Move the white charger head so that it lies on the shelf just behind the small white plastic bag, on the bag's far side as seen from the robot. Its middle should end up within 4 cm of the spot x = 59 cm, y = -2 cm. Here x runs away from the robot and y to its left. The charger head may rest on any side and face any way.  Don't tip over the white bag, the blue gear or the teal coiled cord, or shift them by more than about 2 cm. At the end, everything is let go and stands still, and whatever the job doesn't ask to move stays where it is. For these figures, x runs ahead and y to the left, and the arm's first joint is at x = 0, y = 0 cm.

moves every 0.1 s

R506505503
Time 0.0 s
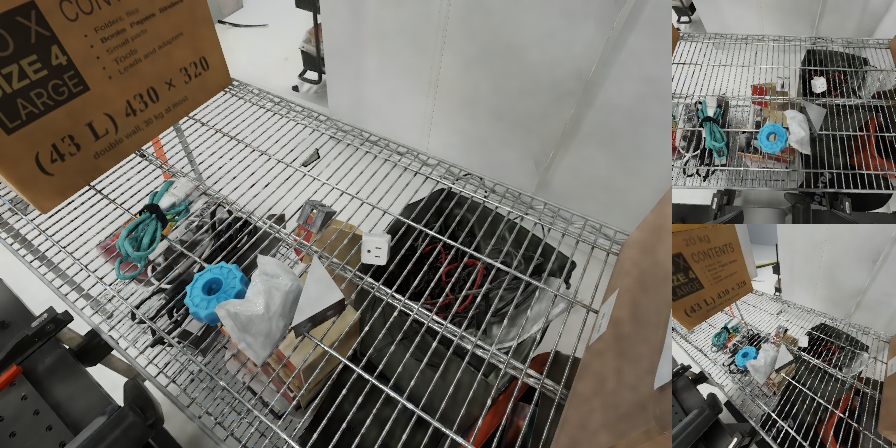C552 R442547278540571558583498444074

R512510506500499500500
R526522512501498500500
R538535517500496500500
R549551523500493501500
R553560527501490501500
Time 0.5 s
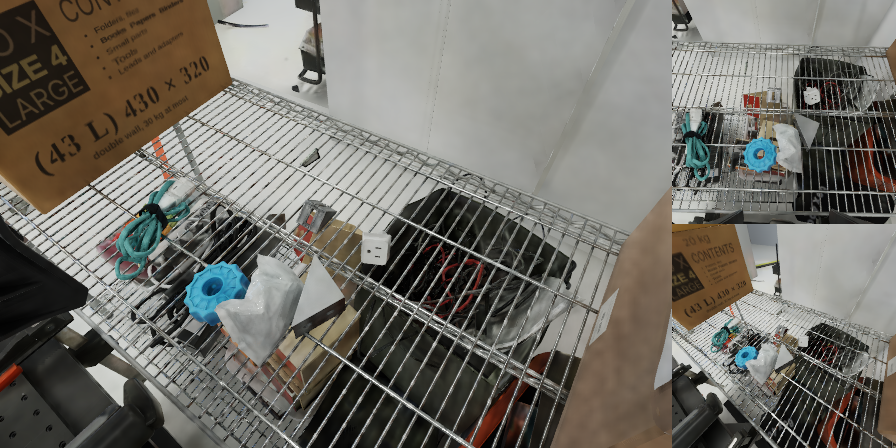C552 R453552282541569560583498444074

R556563531503488500500
R557560533505486498500
R557556536506484497500
R558551538508484496500
R561544542509484495500
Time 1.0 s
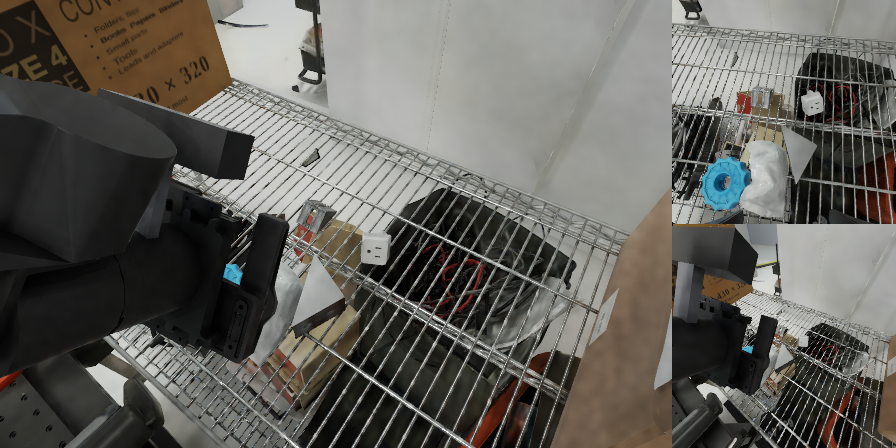C552 R478581293530569566590502456074

R561541542510485494500
R558543542509485495500
R555549540508486496500
R545549536505488498500
R536549533504490499500
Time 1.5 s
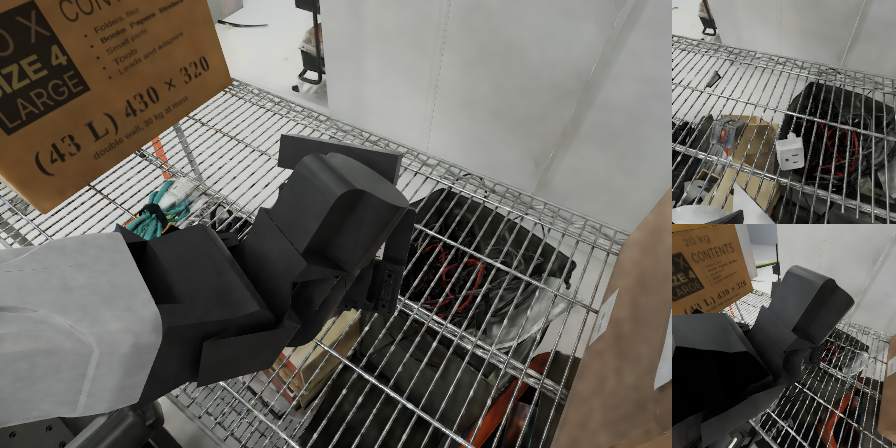C552 R501596309525560576595500469074

R521539525502493501500
R511532519501495502500
R501524509499496503500
R496521503498497504500
R492521498497498505500
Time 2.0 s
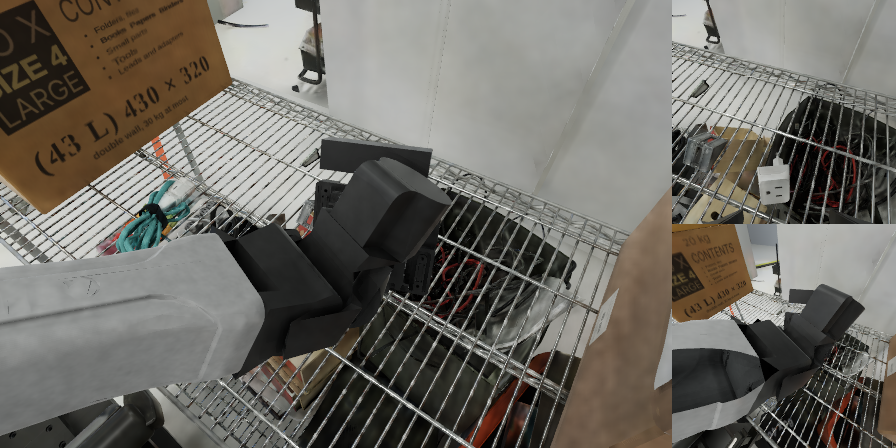C552 R510601317523555580596498474074

R490524497497498505500
R489525496496499506500
R490525495496499506500
R491524495496499505500
R493518495497499504500
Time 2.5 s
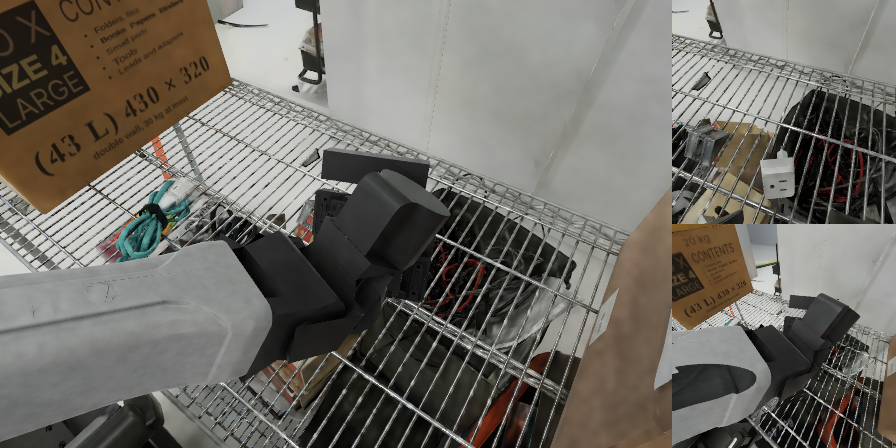C552 R509604317521557580597500474074

R495509497
R498501499
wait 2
R501502505
R501505510
R503512520499499500495
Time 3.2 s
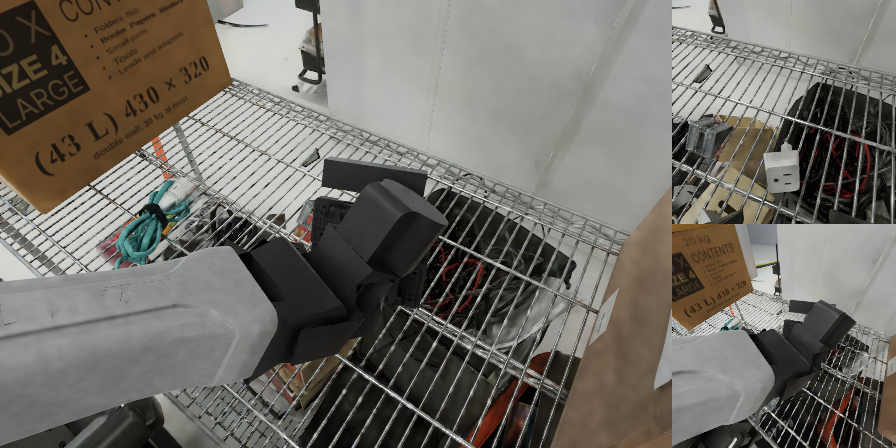C552 R508608316519559579597502475074

R505516530499498500495
R505517532499497500492
R502516527
R502513518498500501493
R503511511
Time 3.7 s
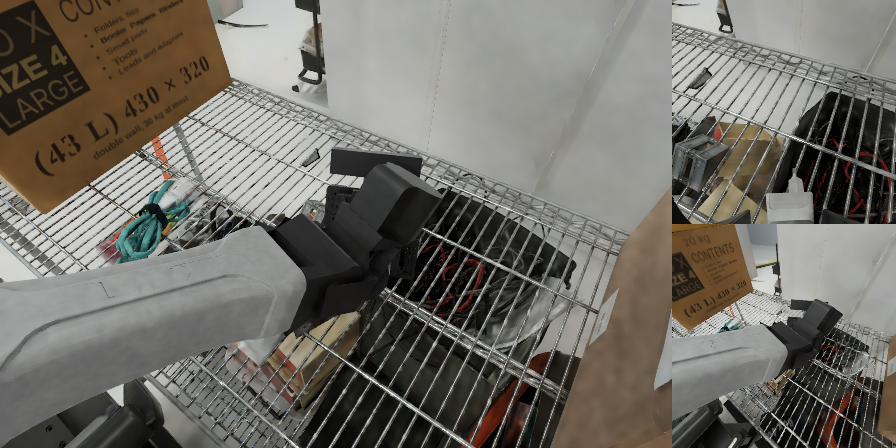C552 R509615328515558580598502481060

R504506505
R504503502
R504500500
R504499501
R504499501
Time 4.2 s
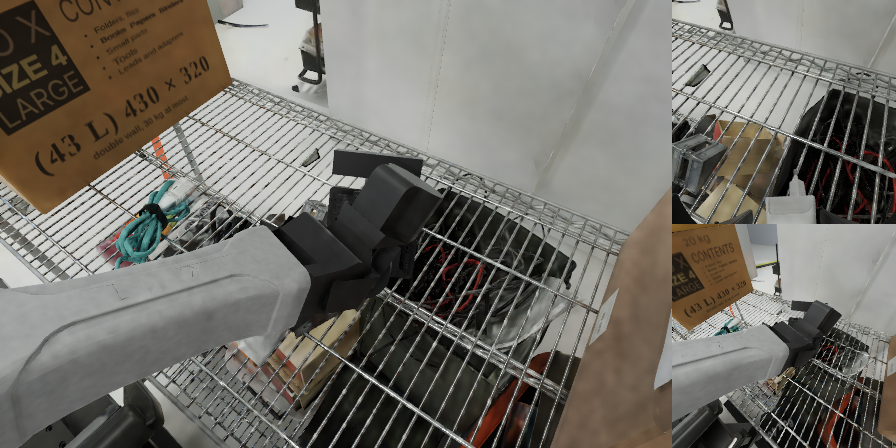C552 R509616329514559579598502481058

R504499501
R503499501499501499495
R502500501499501500495
R500501501499500500490
R498502500500500501490
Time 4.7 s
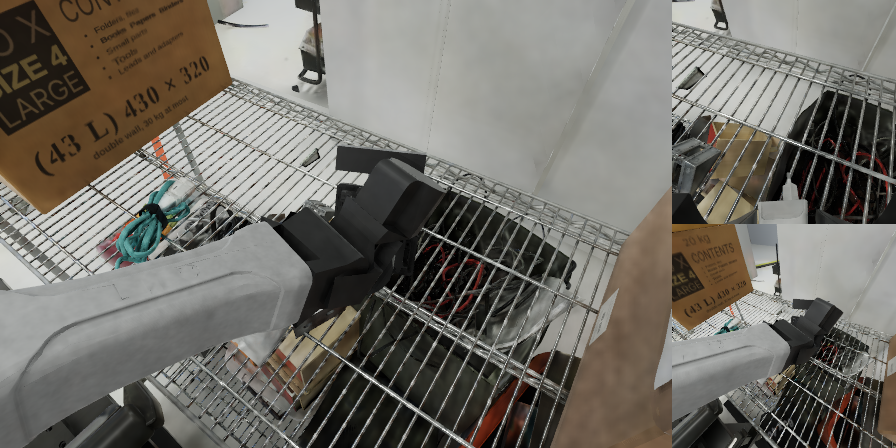C552 R510615329516560579598501479045

R498502500500500501495
R499502499500500501490
R499502499500500500490
R499502499500500500490
R499502499500500500490
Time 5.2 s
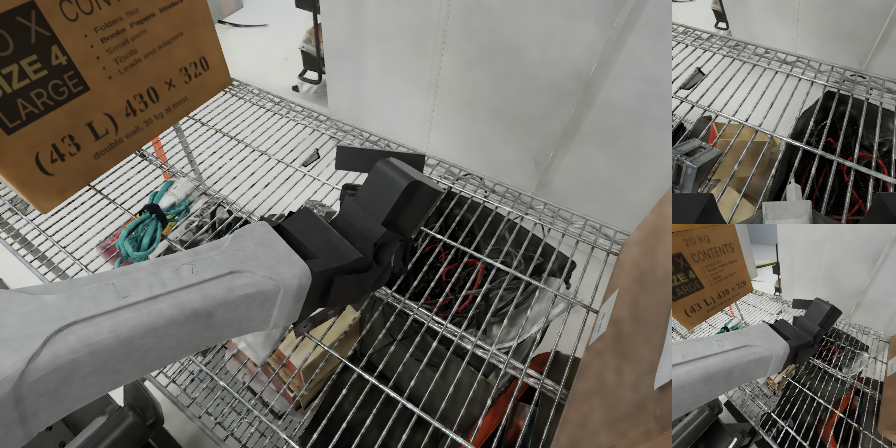C552 R510615329516559579598501479037

R499502499500500501495
R499502498499500501495
R499502498499500501495
R499502498499500501505
R500489499500500500500
R501476500501500499500
R499464498
R498452497
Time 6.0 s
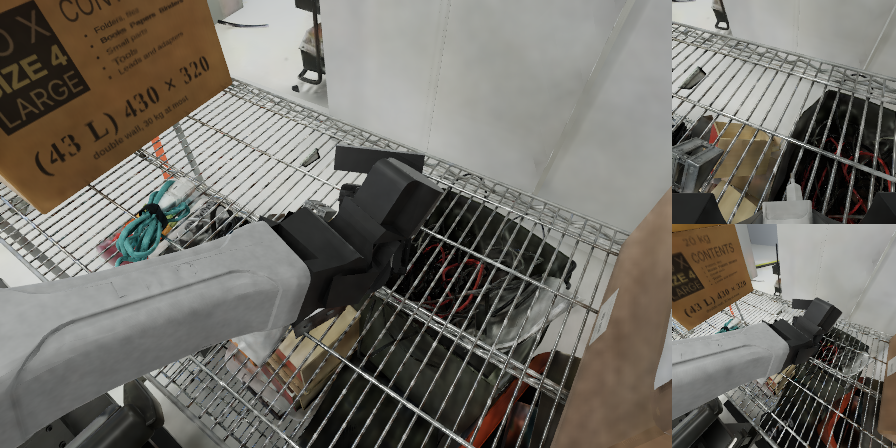C552 R509615329516560578598502479037

R496447495
R495445495502500498500
R495451497503499497500
R497456500504499497500
R501462503504499496500
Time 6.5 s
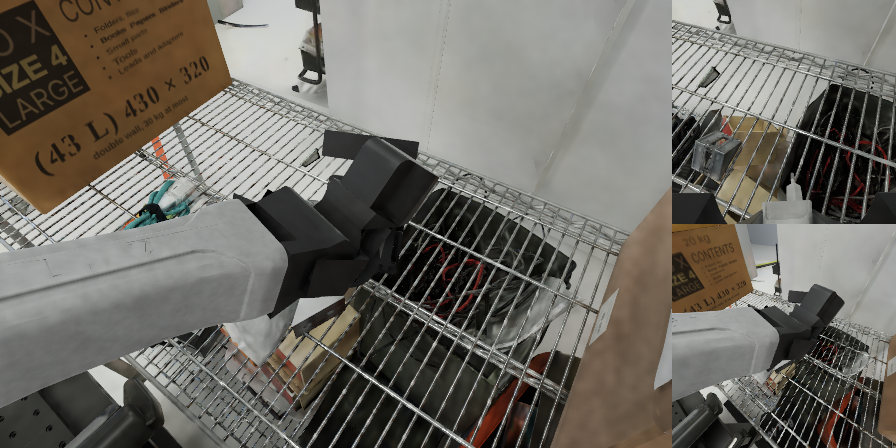C552 R505609325514564576598504478037

R503466505504499496500
R505466506505499496500
R505466507505499495500
R506465507505499495500
R506465507505499495500
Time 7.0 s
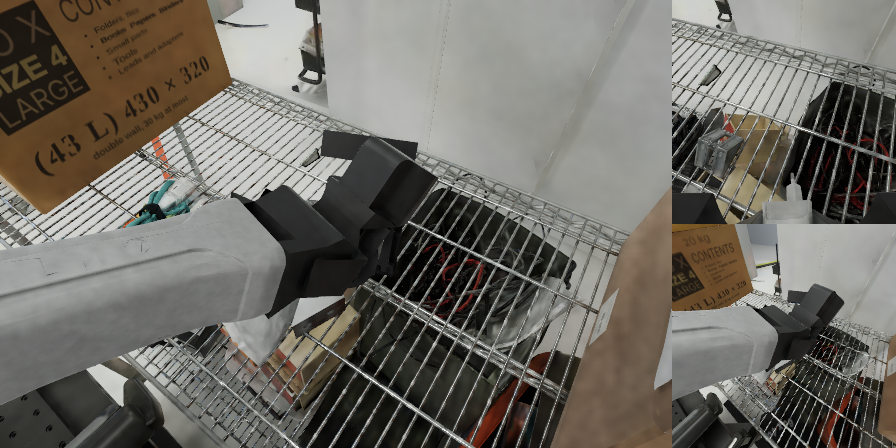C552 R505609324514564575597505478037

R506467507505499495500
R506472507505499496500
R504482505504499497500
R503493503
R502501502
